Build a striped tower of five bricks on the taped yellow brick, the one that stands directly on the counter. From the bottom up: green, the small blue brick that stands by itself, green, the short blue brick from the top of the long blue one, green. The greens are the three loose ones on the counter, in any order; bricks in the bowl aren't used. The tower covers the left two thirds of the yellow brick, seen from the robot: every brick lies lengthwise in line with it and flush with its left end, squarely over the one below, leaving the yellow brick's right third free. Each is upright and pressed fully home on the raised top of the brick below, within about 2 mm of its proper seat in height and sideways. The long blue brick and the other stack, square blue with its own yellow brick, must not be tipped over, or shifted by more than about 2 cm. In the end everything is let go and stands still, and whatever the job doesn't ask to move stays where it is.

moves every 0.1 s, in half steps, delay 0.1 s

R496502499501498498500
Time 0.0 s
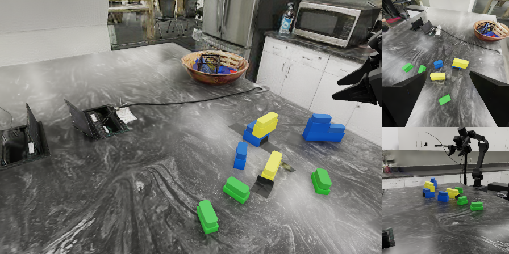C535 R585554367436563544557500582086

R485506500502492492500
R469510500504482486500
R452518500503472480500
R438528498505464474500
R427540493506456471500
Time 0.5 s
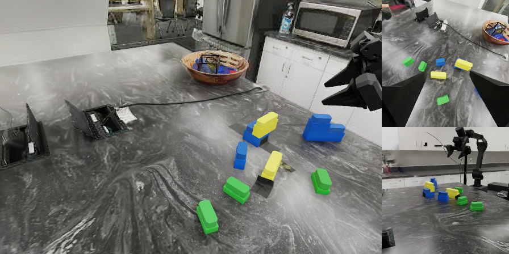C535 R576558367438571534540492591086

R420550491506448469500
R415558485504444470500
R412570482504440470500
R413582477502438471500
R419588472500436475500
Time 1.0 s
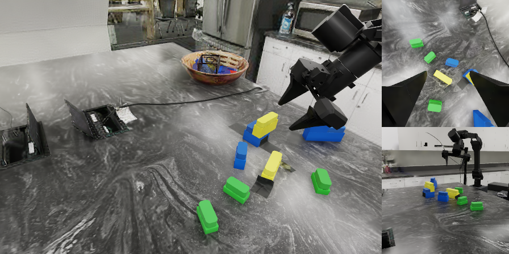C535 R558573363447584510494485599086

R424592467497436479500
R433594465496438482500
R443592464495444486500
R454586463494450490500
R466576466494456492500
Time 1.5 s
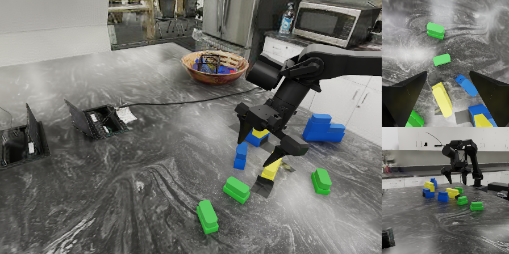C535 R540599354466592480439495579086

R475564470495464495500
R483550479497474497500
R489528489498486499500
R495510497
hold
